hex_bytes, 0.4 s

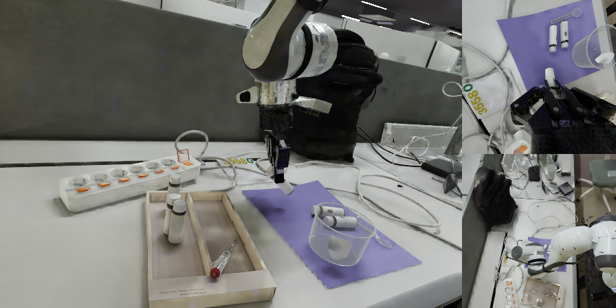R 160 270 613, 25 96 -10, 8 -13 -99, 23. Camera 350, 6 36 93, 98 -18 0

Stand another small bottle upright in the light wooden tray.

5C68A976683C4946FFFF7
